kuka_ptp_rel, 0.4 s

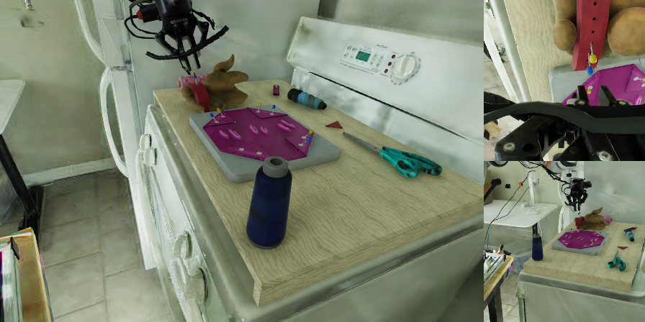R joints 34 16 2 -93 -24 96 149, 541 263 183, 8 -44 -90, 94 -26 21, 20. Camera 217 -372 348, 52 67 -53, 81 -59 5

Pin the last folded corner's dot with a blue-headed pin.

PTP_REL {A1 -0.04, A2 0.23, A3 -0.05, A4 -0.25, A5 -0.04, A6 0.48, A7 0.12}
GRIP(19.5)
